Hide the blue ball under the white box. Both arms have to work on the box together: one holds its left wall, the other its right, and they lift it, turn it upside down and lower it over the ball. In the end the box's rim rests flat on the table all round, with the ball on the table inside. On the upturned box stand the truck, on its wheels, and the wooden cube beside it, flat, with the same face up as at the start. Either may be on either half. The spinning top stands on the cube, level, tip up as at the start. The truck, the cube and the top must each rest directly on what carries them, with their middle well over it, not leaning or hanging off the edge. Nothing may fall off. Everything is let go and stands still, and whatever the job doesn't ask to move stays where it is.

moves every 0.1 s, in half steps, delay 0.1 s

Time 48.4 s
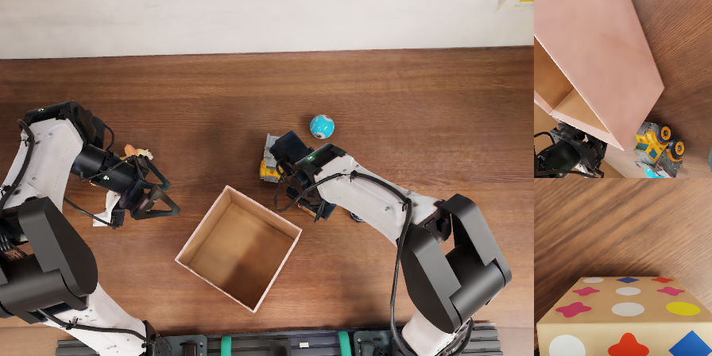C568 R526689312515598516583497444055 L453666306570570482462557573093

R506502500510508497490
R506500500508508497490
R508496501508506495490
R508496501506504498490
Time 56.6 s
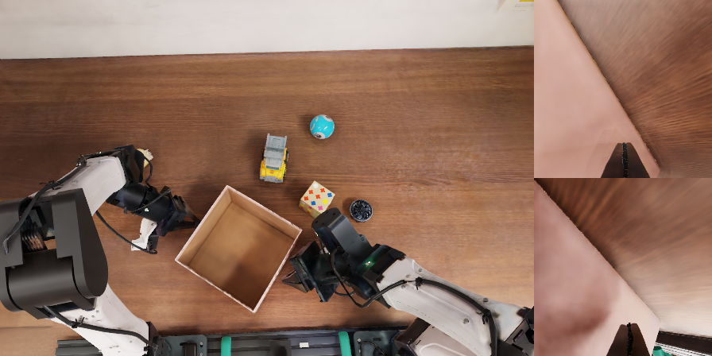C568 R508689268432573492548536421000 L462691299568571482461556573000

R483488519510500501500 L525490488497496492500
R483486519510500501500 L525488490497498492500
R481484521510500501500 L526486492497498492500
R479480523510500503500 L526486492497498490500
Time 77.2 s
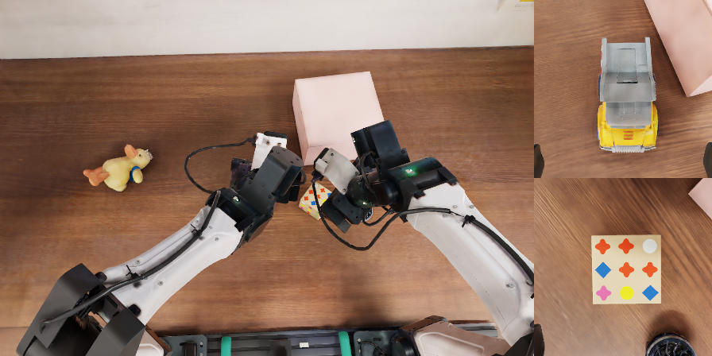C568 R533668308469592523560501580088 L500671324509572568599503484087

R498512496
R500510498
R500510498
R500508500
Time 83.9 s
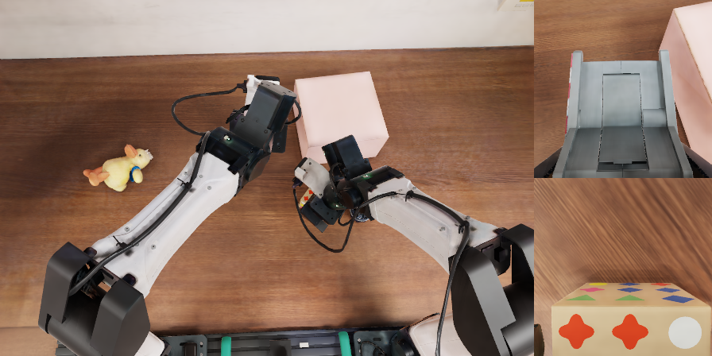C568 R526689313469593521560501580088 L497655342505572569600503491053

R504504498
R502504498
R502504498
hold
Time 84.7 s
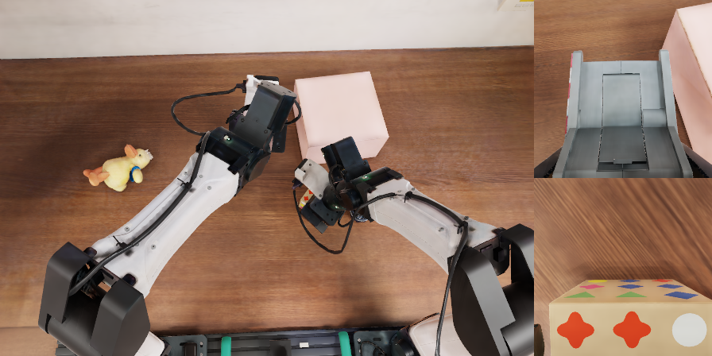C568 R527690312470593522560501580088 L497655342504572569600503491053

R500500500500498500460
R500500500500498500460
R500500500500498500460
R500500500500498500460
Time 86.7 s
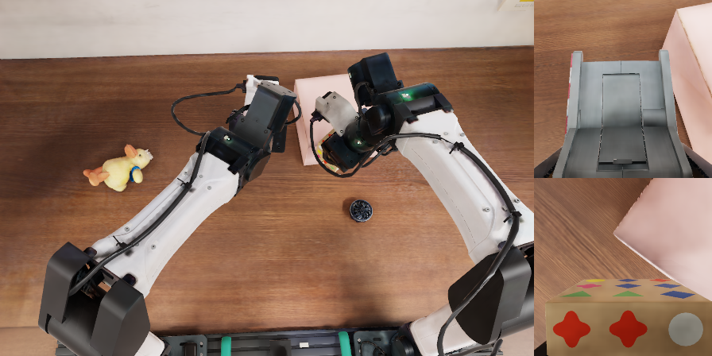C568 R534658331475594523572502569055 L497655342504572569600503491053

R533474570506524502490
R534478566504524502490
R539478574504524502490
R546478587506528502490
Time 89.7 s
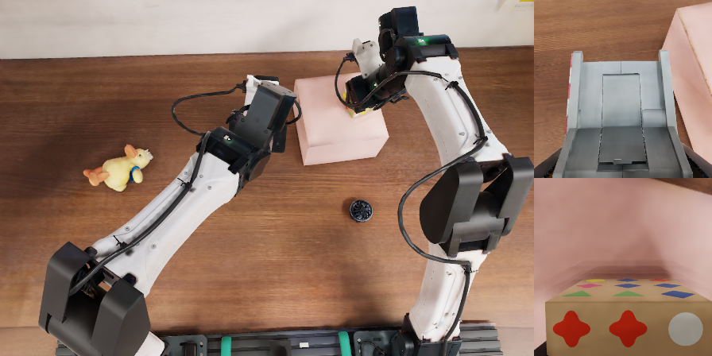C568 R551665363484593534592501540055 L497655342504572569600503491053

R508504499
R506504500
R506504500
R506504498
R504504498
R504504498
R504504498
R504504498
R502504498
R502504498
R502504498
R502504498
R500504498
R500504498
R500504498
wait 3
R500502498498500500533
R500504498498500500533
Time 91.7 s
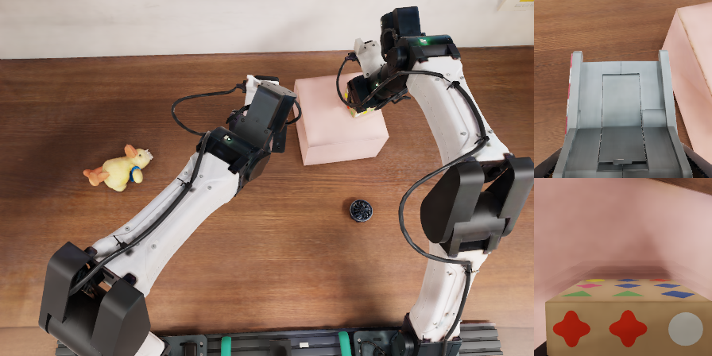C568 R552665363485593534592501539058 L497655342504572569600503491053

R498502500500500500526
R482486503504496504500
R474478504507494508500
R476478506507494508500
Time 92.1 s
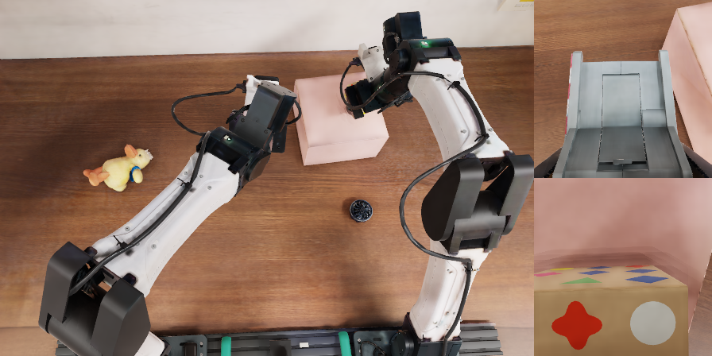C568 R556668363489594532593499536087 L497655342504572569600503491053

R482448503504496506500 L517494513
R484418501504496506500 L532488528
R486404507510496505500 L539482538
R488414493510496505500 L549474539504498496490
R488428465504496504500 L553472539506496496490
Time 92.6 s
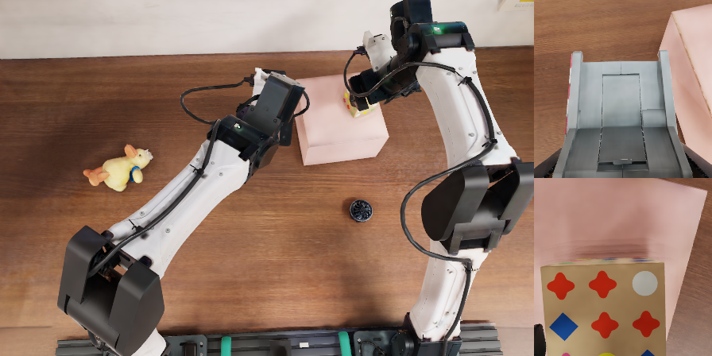C568 R555659362488594531593499536087 L500656346503574567599504491053

R490430463506498504500 L546474535506496496490
R489436449512498505500 L548478535506496498490
R487462427510496503500 L553480539504494498490
R486480441506496504500 L542480531506494498490
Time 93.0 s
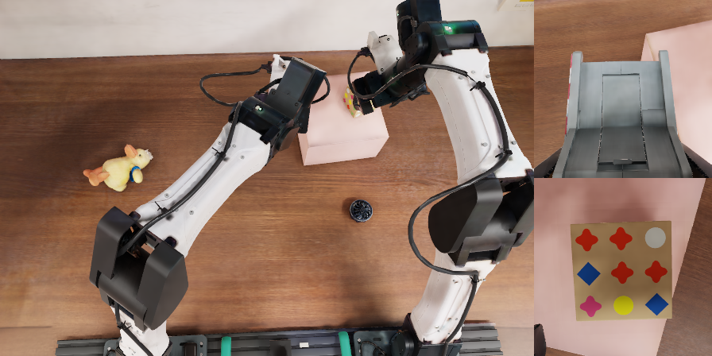C568 R555653355488594531593500537087 L508654352503574567599504491053

R486490439504498504500 L538484528506494498490
R490498433506498504500 L536486526506494498490
R491498424504498504500 L540484527506496498490
R489494425506498504500 L541490521506496498490
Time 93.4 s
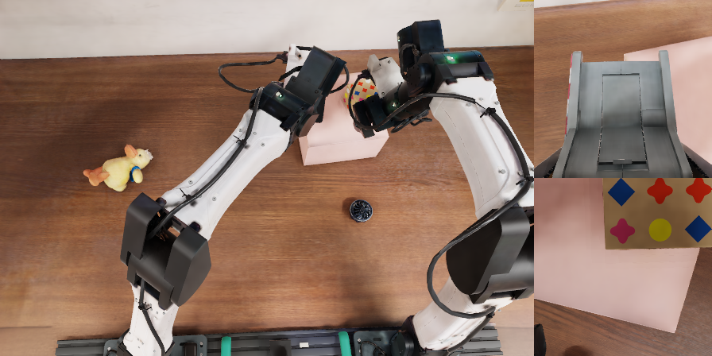C568 R555656343488594530593500538087 L515654357503574567600503492053

R489496425508498503500 L541492519506496498490
R491504418506498504500 L541494519506494498490
R493510418504500504500 L539498519504494500490
R493514420506500504500 L541502517506494500490
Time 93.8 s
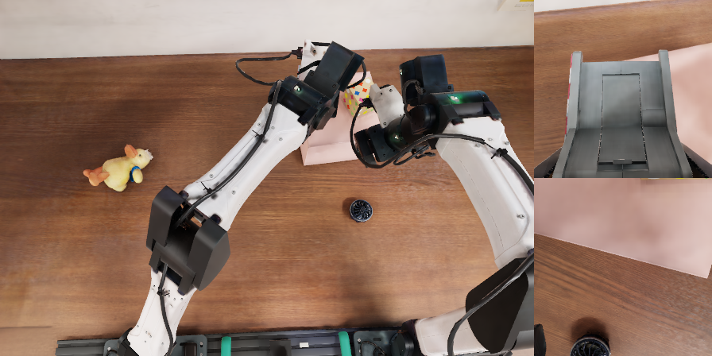C568 R555659330487594531592500538087 L521655360503574567600503492053

R493518420 L541504517506494498490
R495522422 L537512512506496498490
R497524426 L533516510506496498490
R498526432 L527518508506496498490
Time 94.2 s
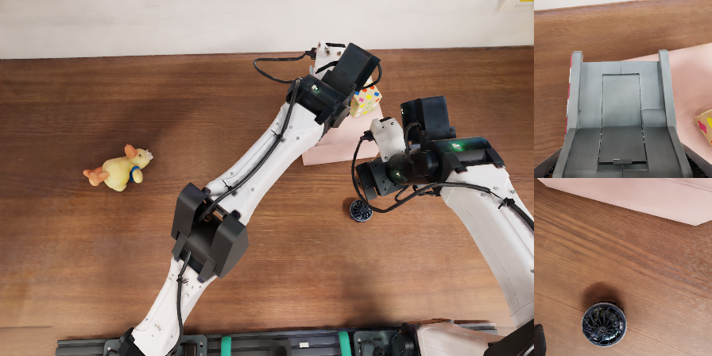C568 R555663318487594532592500538087 L527658361502574567600504492053

R497516452 L521508509506494498490
R498514462 L514504507506494498490
R496512470 L508502505506496498490
R496514468 L506502504506496498490
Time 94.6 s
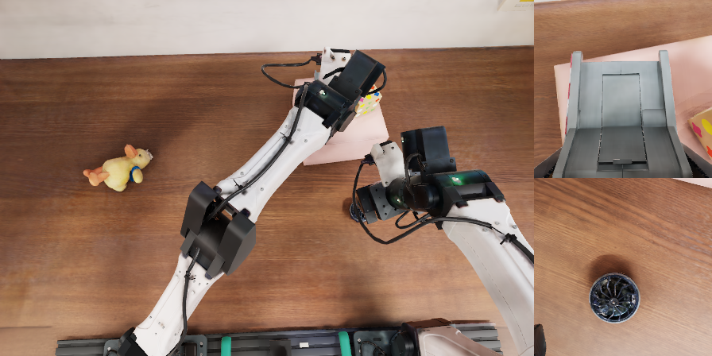C568 R555668308486594533592500538087 L530662362502574567600504493053

R496510474 L504508502
R499508478 L500512496
R499506482 L500510496
R497504486 L502508496
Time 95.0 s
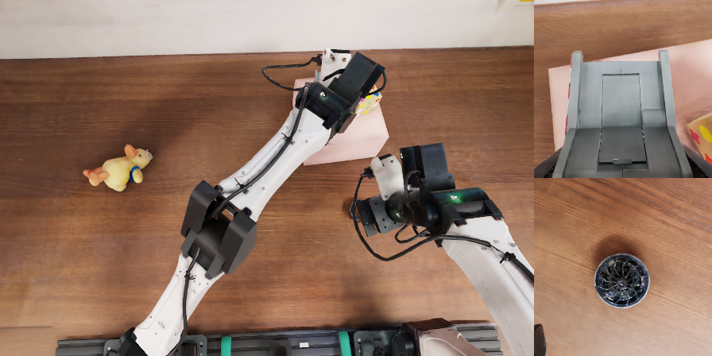C568 R555671303486594532592500538087 L531663363503573568600502493053

R497504488 L502502496
R497504488 L502504496
R497502486 L502506496
R497498492 L502506494
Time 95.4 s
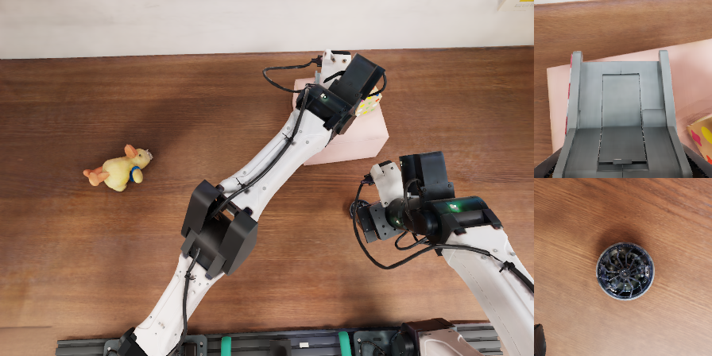C568 R555673300486594532592501538087 L531664363502573569600503494053

R496496498 L500506494
R496496500 L500506494
R496496500 L499506492
R496496500 L499506492
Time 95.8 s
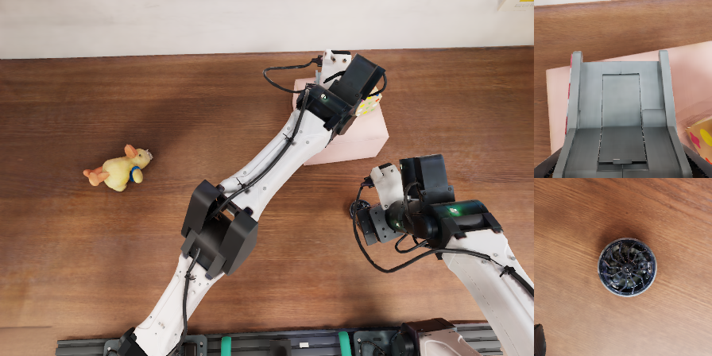C568 R555673299486593533592501538087 L531664364502572569600502494053

R496494500 L499506492
R498496500 L500506494
L500506494
L500506494
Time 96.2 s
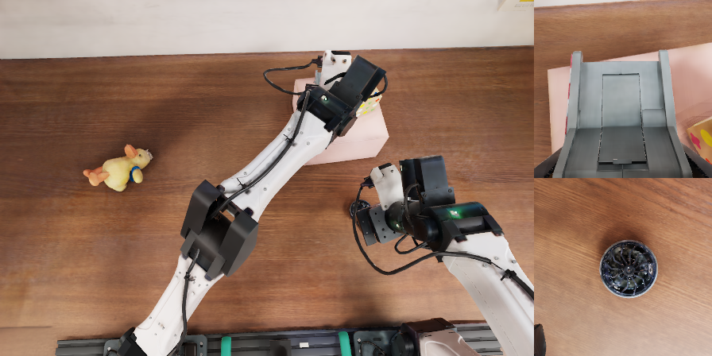C568 R555673300485593534592500538087 L531664363502571570600502495053

L500506494
L502506496
L502506496
L502506498
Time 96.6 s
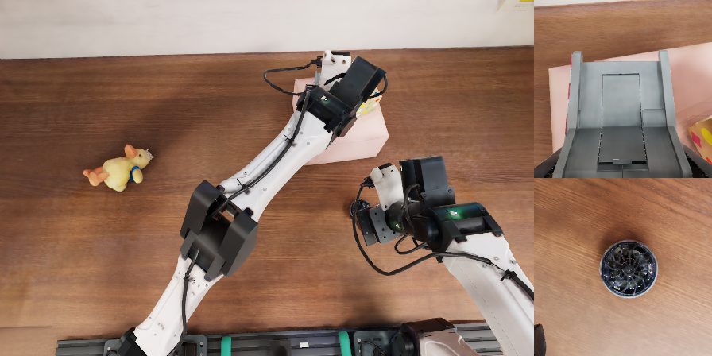C568 R555673299485593534592500538087 L531664363502571570600502495053

L502504498
L502504498
L502504500
L502504500
L502504498
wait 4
L500502500498500502530
L500504500498500502530
L502500502500500500525
L507484514508500495500
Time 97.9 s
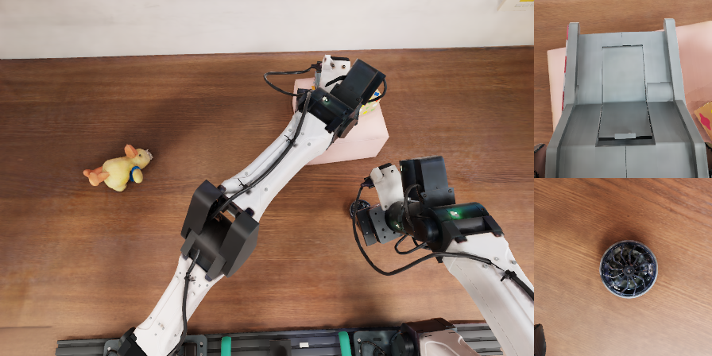C568 R555673299485593534592500538087 L530667361500575567600505494081

L503484514508498495500
L499488510
L497490508
R497528510 L496468504
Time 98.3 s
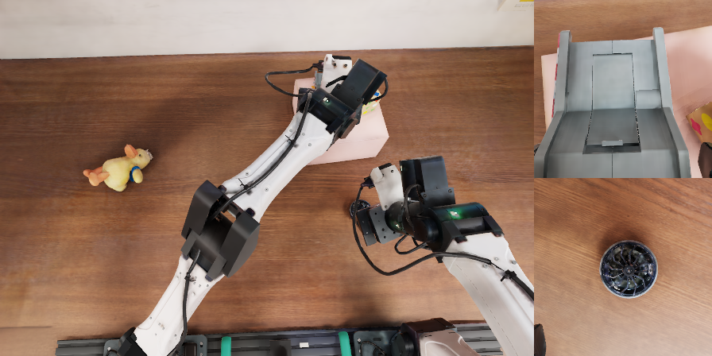C568 R555673299485593534592500538087 L532666362502574568600503494082

R491554521 L496450500506498498500
R493558512494498498500 L498448500506498498500
R496562504490500499500 L498444496506498498500
R497552510494500498500 L498436494506498498500
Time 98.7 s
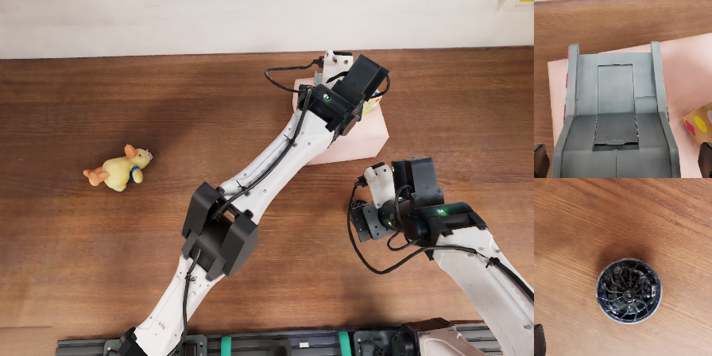C568 R554679303485592536592500539087 L531662361502573568600503494082

R497552510494502498500 L500440494506498498500
R498542502492502499500 L502452496508498495500
R500536502492502499500 L502464496506498498500
R500530504494502498500 L500470494
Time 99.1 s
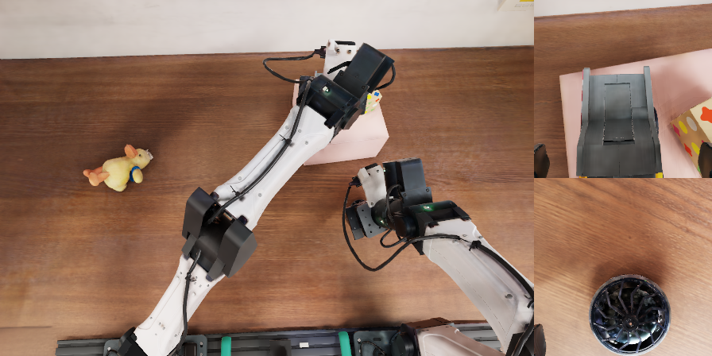C568 R553685305484592536592500540087 L532655361503572569600502494082

R500530502 L498464494
R500530500 L500466498506498498500
R500528500 L500478496
R500528500 L498480494
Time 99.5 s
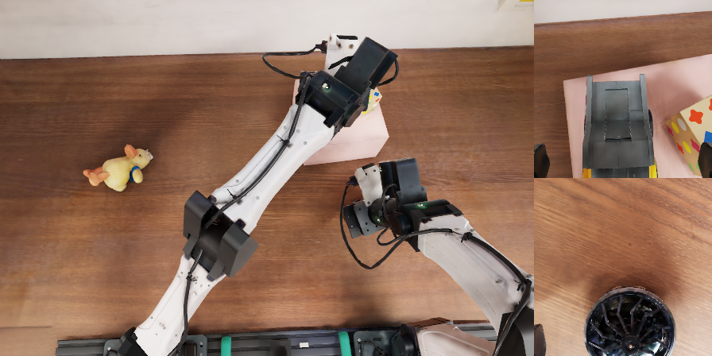C568 R552688307484592536592500540087 L532651360504571570600501493082

R502528500 L498474494
R502522498 L500478498
R504518496494502498500 L500488500
R504512496
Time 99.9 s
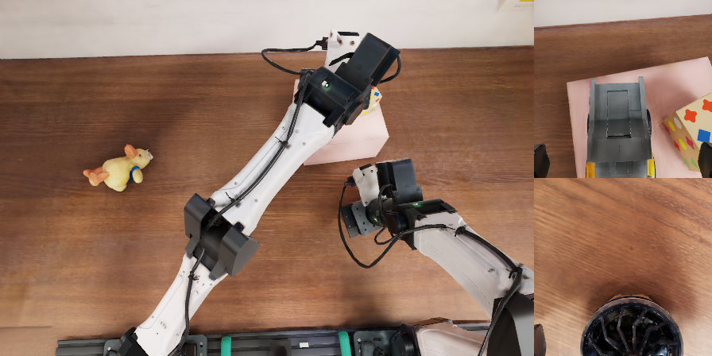C568 R552691307484592535592501540087 L531648359504571570600501493082

R504512496
R504512496
R504512496 L498496498
R504508498 L498496498
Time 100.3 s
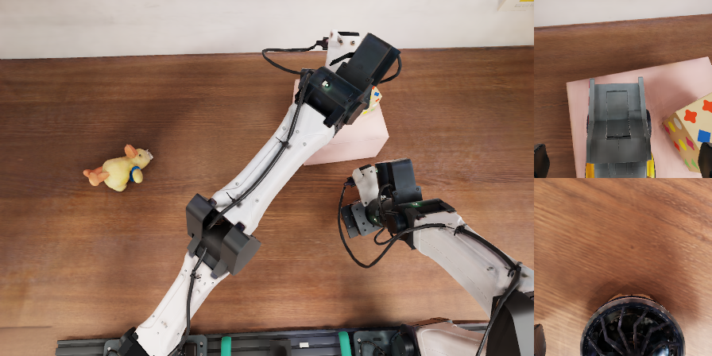C568 R552692307484593534592501540087 L531648360504571570600501493082

R504504500
hold
hold
hold
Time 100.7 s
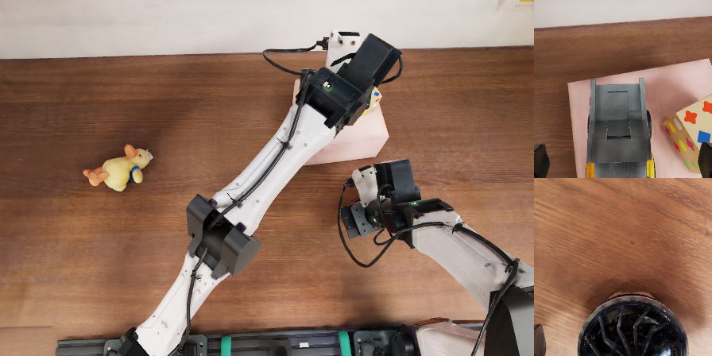C568 R552692307485593533592501539087 L531648359503571571600502494082

hold
L500496500
L500492500
L500492500
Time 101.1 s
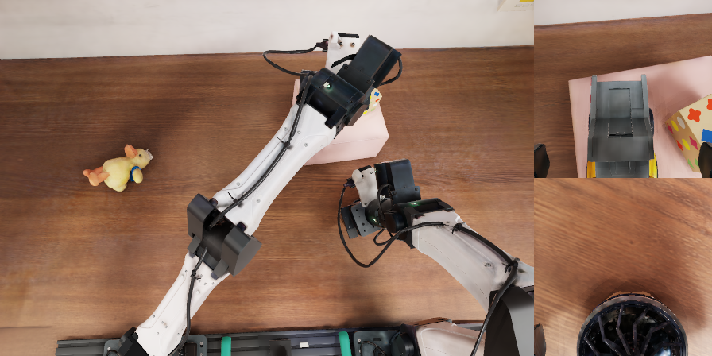C568 R552693307485593533592501539087 L531649359502571570600502495082

L500492500
R498498502502500500460 L500492500
R500498502502500500460 L500492498
R500498502502500500460 L500492500
R500500500500500500460 L500492500
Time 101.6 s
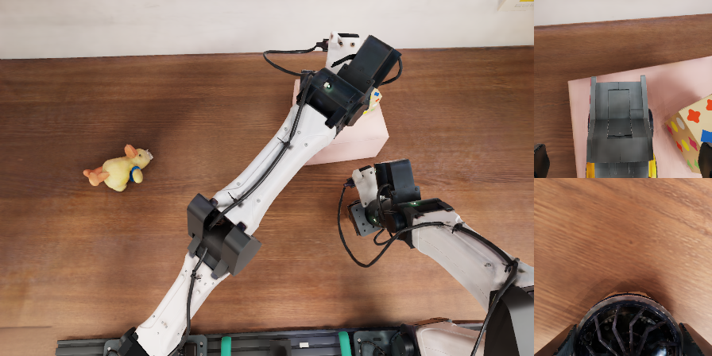C568 R552693307485593533592501539051 L531649359502571570600502495082

R500500500500500500460 L500492500
R500498500500500500460 L500492500
R499470510 L484488501
R499442518 L468482502
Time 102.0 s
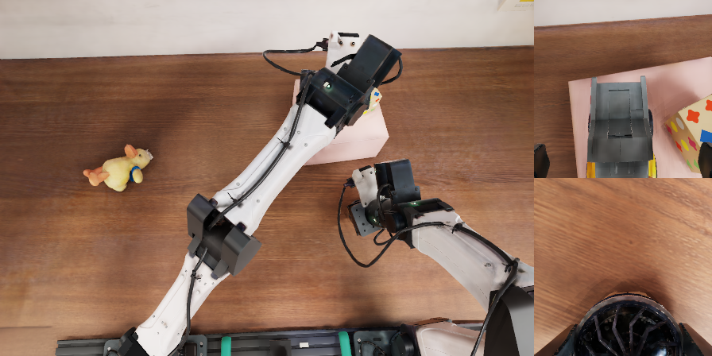C568 R552693306485593533592501539051 L531648359502571570600502495082

R498432526 L462482500
R493416553512500501490 L456476501
R494410559512498501490 L450480503
R494408565510498501490 L448488501
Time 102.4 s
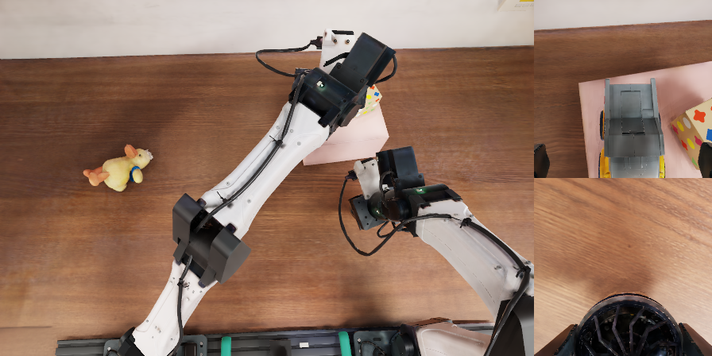C568 R552685309486594530592502539051 L528645359503570571600501496082

R494414569510498501490 L450492497
R498422568506498502490 L452494495
R500426568 L451494493
R501446550 L464498496
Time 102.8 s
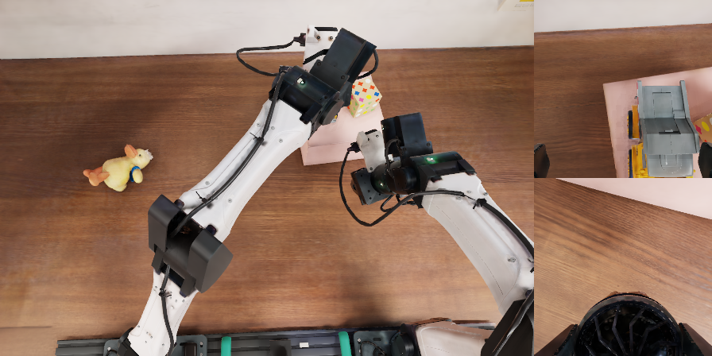C568 R551673317486594532592501539051 L521644359502570571600501496082

R501444550 L462498494
R503440548 L459502491
R502426562 L451502489
R501442548506496502490 L461500492
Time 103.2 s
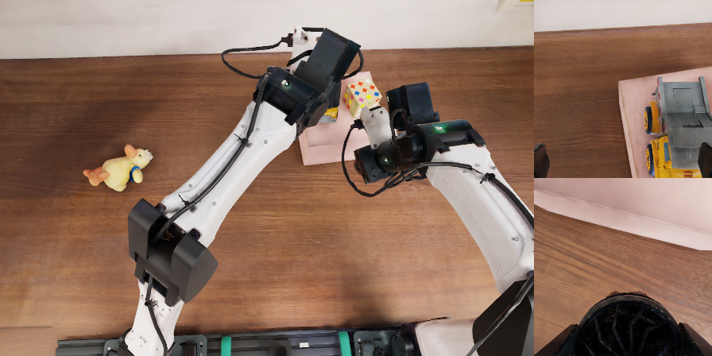C568 R551665325486594531593501538051 L516643358502570571600501496082

R499446550506496502490 L461500490
R501444552 L459504487
R502434568504496502490 L451508483496504500500
R503434576508496501490 L447506481
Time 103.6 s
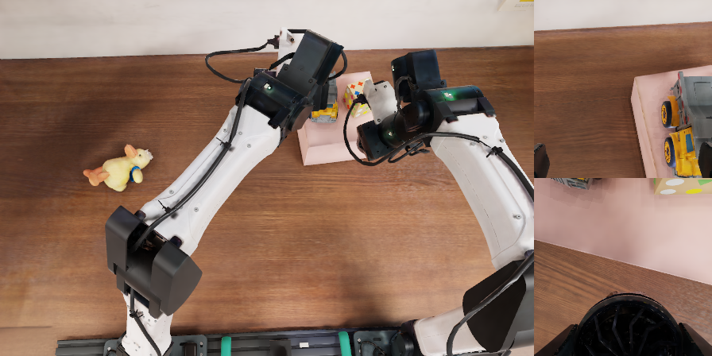C568 R552655334487594532593500538051 L510642356502570571600501496082

R501442580508496501490 L446508477
R499452574508496501490 L450510477496506500500
R499460576508496503490 L450514475496506500500
R501464578508496503490 L446518471496506500500
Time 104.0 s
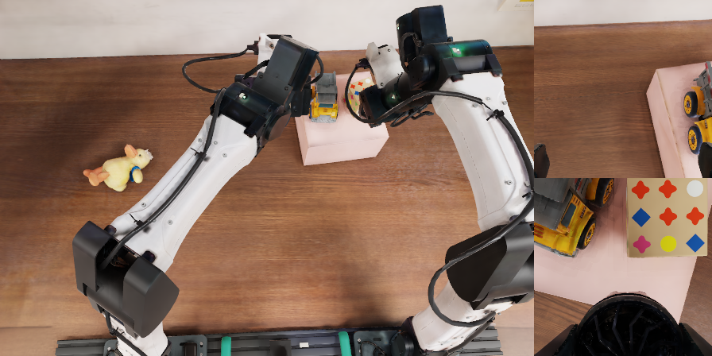C568 R551646346487593535593499537051 L502642353502570572600500497082

R502470566506496504490 L454518475496506502500
R502494562504494502490 L456518473496506502500
R500508556502494502490 L458520475498506502500
R500516554502494504490 L458524473496506502500
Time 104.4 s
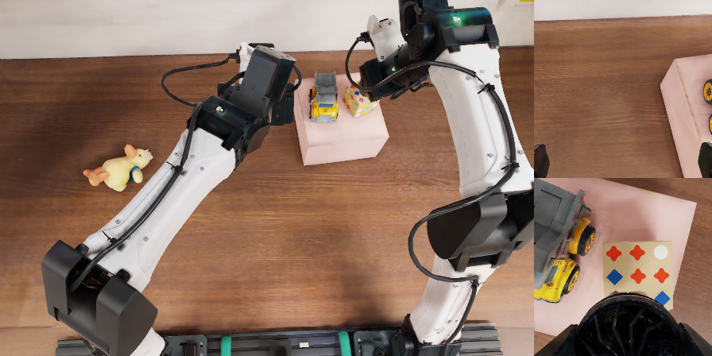C568 R552644358487592538593498537051 L495643349502570572600500497082

R500512534500494504490 L471518482
R501514516498494504490 L477518483
R498514506498494504490 L479520483
R498518504498494504490 L477520483
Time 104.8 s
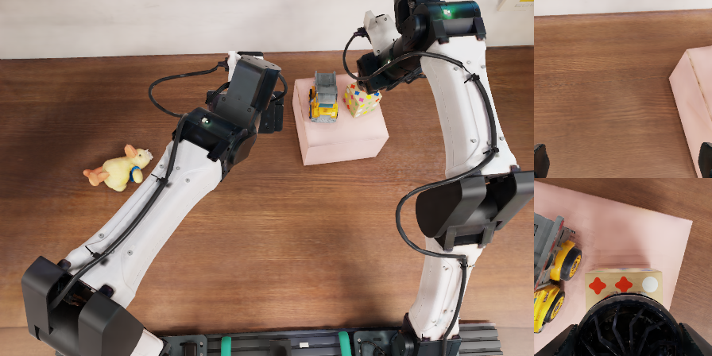C568 R552647363487592537593498537051 L491644346502570572600500496082

R496524502496496502490 L479518485
R498530498494496502490 L481516487
R498530498494496502490 L481518487
R498530498494496502490 L481518489
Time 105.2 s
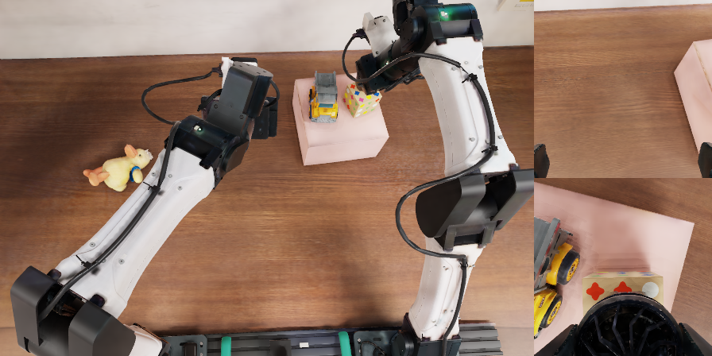C568 R552649364487592536593498537051 L488644344503570571600501496082

R498528498494496502490 L483518489
R498524498494496502490 L485516491
R498520498494496502490 L488516493
R498518500496496502490 L490514495
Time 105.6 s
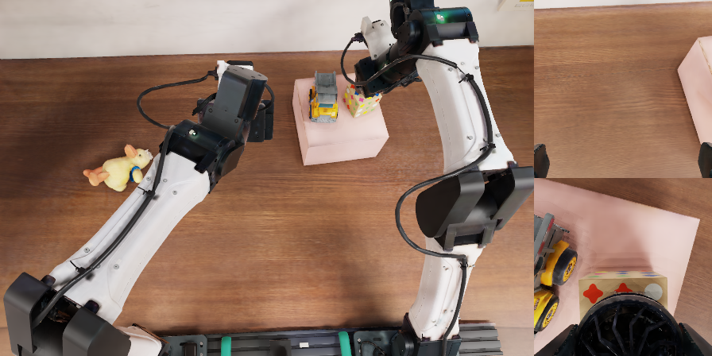C568 R552651364487593535593498538051 L487645343503570571600501496082

R498516500496496502490 L492514495
R498514498496496502490 L494514494
R498514498496496502490 L492514495
R498512498496496502490 L494512496
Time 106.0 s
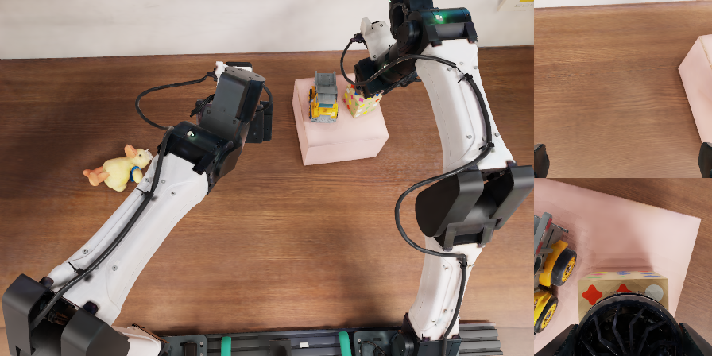C568 R552652364487593535593499538051 L486646342503570571600501495082

R500510498 L498508498
R500506498
hold
hold
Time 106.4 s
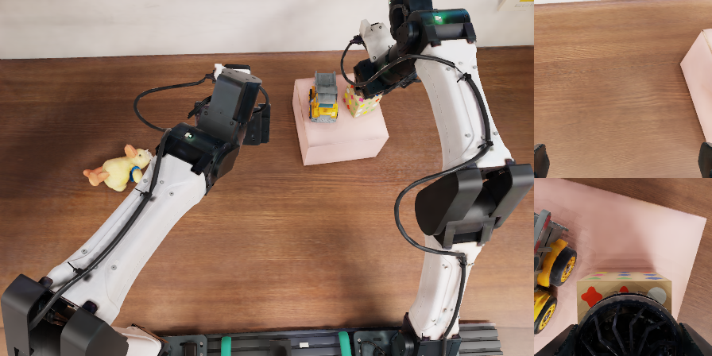C568 R552653364486593534592500539051 L485647342503571570600501494082

hold
R500502498500500500532
R500502498500500500532
R500500498500500500525
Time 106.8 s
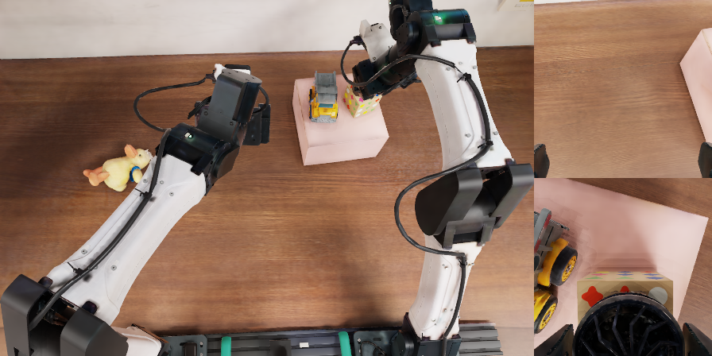C568 R552654363486593533592500539068 L486647342504571570600501494082

R500490504
R500490504
R500490504
R502452500506500502500
R506416494508500501500
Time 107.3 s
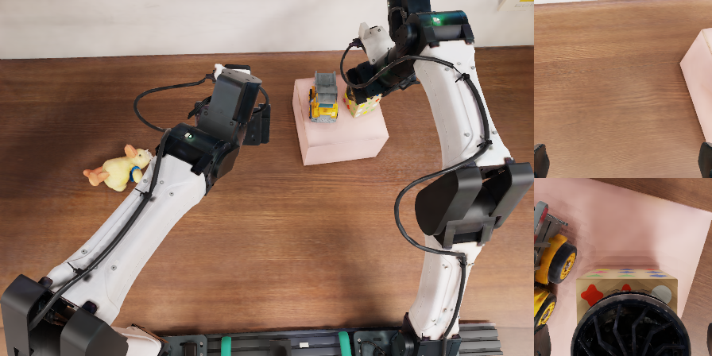C568 R552655363486594532592501539081 L486647342504571570600501494082

R509380487516500501500
R511372483520500503500
R509418487512500501500
R504460500510500501500
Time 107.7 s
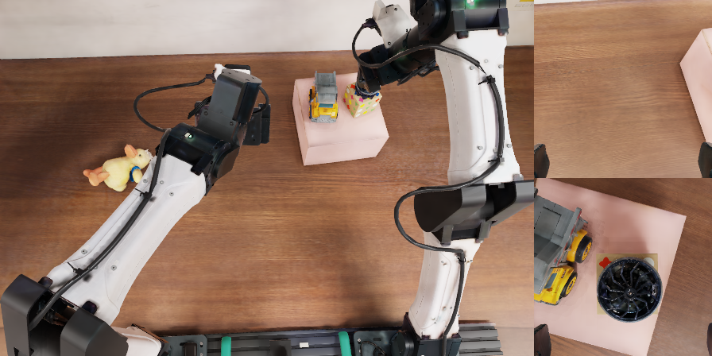C568 R553639359485592536592499539081 L486647342504571570600501494082

R500500506
R500514502
R500512502
R500510500
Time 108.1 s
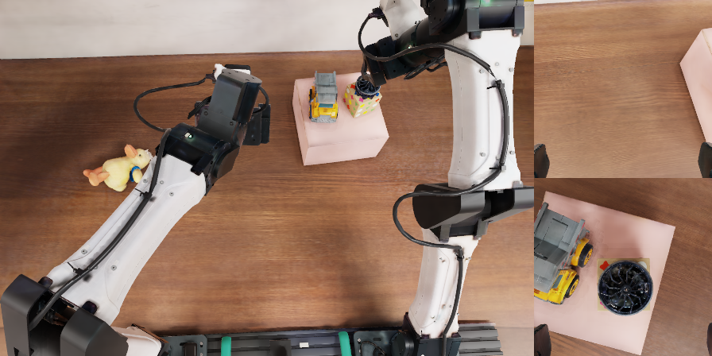C568 R554633359485590541592498539081 L486647342504571570600501494082

R500506500
hold
hold
hold
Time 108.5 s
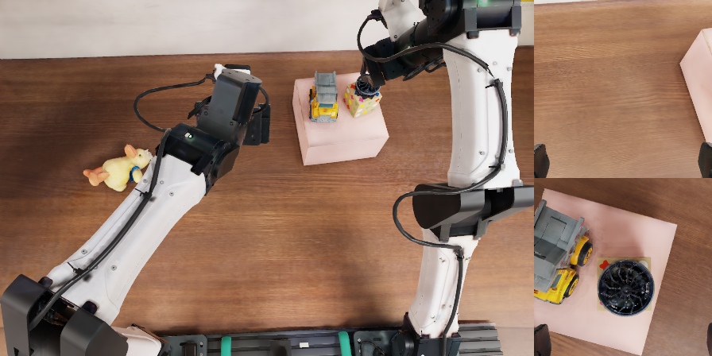C568 R554634359485590540592498539081 L486647342504571570600501494082

hold
hold
hold
hold
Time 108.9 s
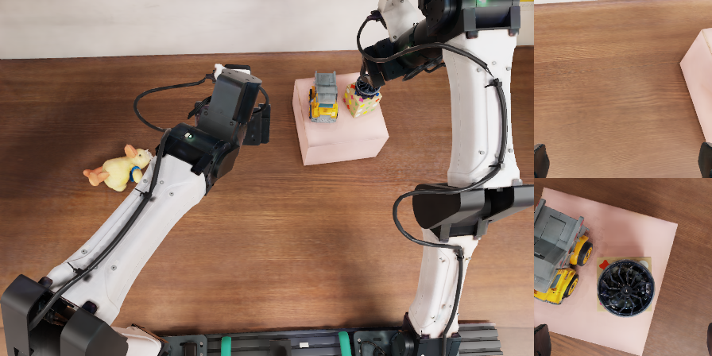C568 R554634359485591540592498539081 L486647342504571570600501494082

hold
hold
hold
hold
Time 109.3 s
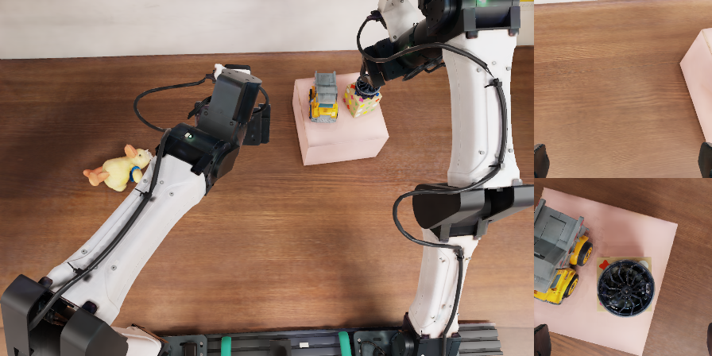C568 R554634359485591540592498539081 L486647342504571570600501494082

hold
hold
hold
hold
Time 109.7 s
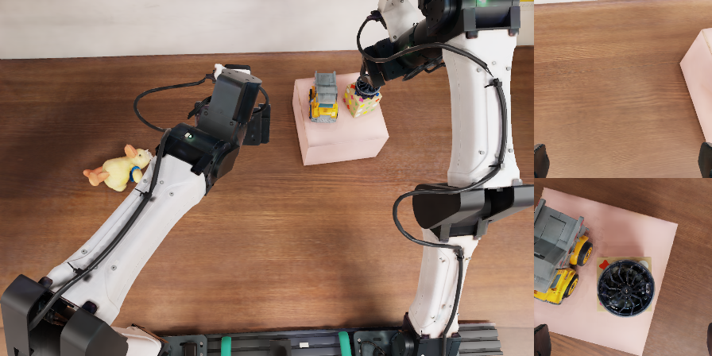C568 R554634359485591540592498539081 L486647342504571570600501494082

hold
hold
hold
hold
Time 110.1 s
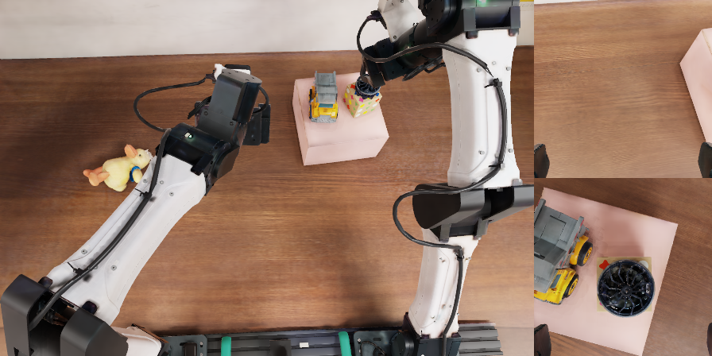C568 R554634359485591540592498539081 L486647342504571570600501494082

done
